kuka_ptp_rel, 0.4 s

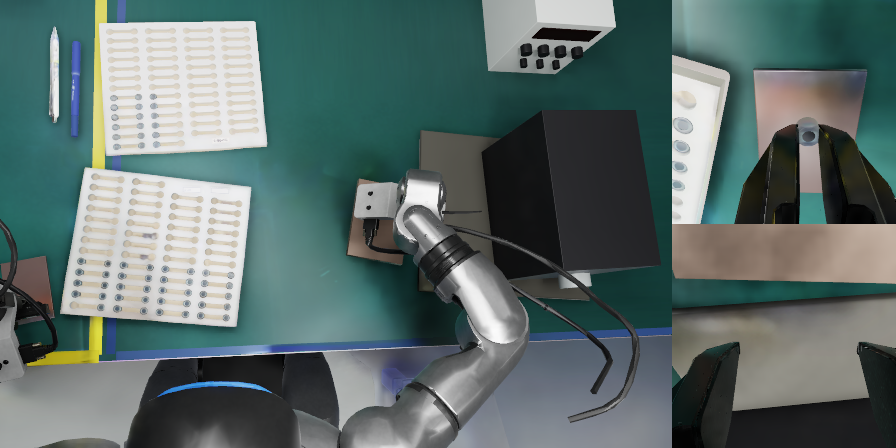R joints -68 -63 70 7 -9 45 78, 279 -279 61, -6 -29 -96, 98 -18 -1, 51. L joints -10 90 -10 0 41 -70 -47, 169 281 46, -1 -1 -100, -18 98 -1, 8. Camera 143 -6 846, 17 -18 -97, -4 -98 17

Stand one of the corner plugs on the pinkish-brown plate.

R: GRIP(50.7)
L: PTP_REL {A1 0.16, A2 -2.15, A3 0.97, A4 3.66, A5 4.97, A6 -2.12, A7 3.07}
L: GRIP(0.0)
